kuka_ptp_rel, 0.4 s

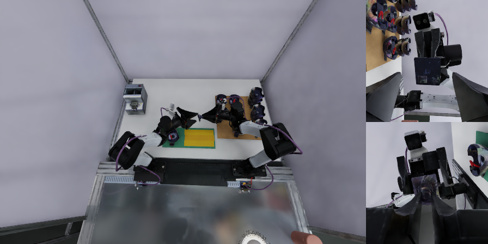R joints 23 89 35 43 -51 92, 273 -26 198, 27 95 -13, -22 -7 -97, 15. L joints -33 77 19 56 17 -91, 261 35 198, 64 -77 -5, 4 -3 100, 76. Camera -182 57 966, 47 5 -88, 4 -100 -3

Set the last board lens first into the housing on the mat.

R: PTP_REL {A1 -0.01, A2 -0.43, A3 -0.01, A4 -0.55, A5 0.17, A6 -0.28}
R: GRIP(0.0)
L: PTP_REL {A1 -0.10, A2 0.11, A3 0.05, A4 0.09, A5 -0.08, A6 0.01}
L: GRIP(75.7)
